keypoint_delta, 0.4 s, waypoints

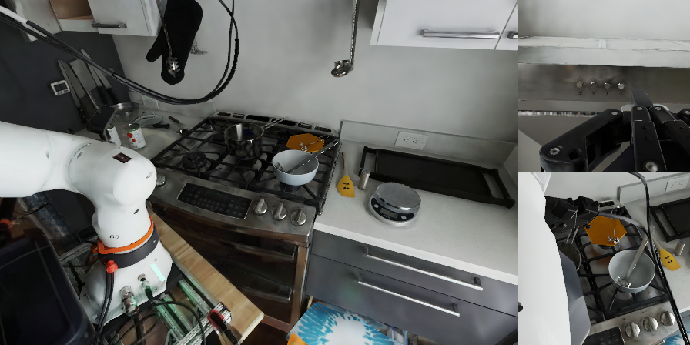R -179 -121 852, 39 2 92, -92 3 39, 0. Camera 656, -1 59 81, 100 2 0

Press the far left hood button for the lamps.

R500489506494497503502496499
